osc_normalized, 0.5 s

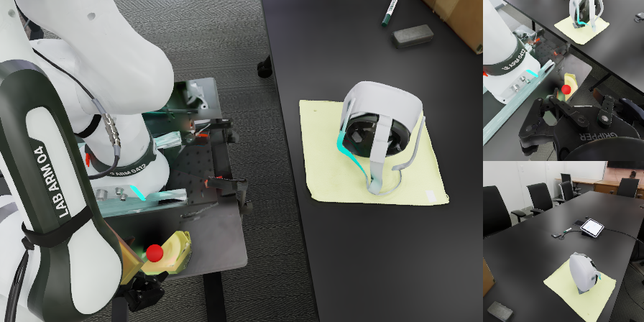R 41 -230 264, 44 39 -81, 66 -75 -1, 81. Camera 178 -414 955, 6 45 -89, 99 -13 1

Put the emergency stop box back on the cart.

done
